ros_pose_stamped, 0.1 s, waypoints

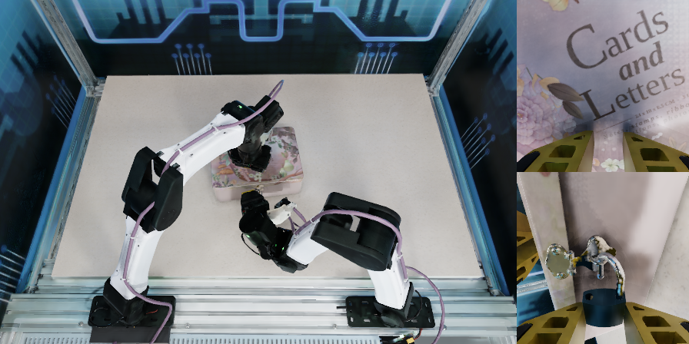R 282 36 58, 88 32 -35, -34 -9 -94, 23. L 358 21 98, 13 -5 -99, -31 -95 1, 19. Camera -165 -5 967, 50 1 -86, 1 -100 -1
right_pose: {position: {x: 0.2824, y: 0.0355, z: 0.0579}, orientation: {x: -0.666, y: 0.482, z: -0.319, w: 0.471}}
right_gripper: {position: 0.0233}
left_pose: {position: {x: 0.3577, y: 0.0211, z: 0.0982}, orientation: {x: 0.985, y: -0.157, z: 0.068, w: 0.015}}
left_gripper: {position: 0.0193}

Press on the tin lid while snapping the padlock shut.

right_pose: {position: {x: 0.2831, y: 0.0340, z: 0.0542}, orientation: {x: -0.686, y: 0.491, z: -0.294, w: 0.449}}
right_gripper: {position: 0.0000}
left_pose: {position: {x: 0.3517, y: 0.0242, z: 0.0841}, orientation: {x: 0.986, y: -0.157, z: 0.048, w: 0.004}}
left_gripper: {position: 0.0200}
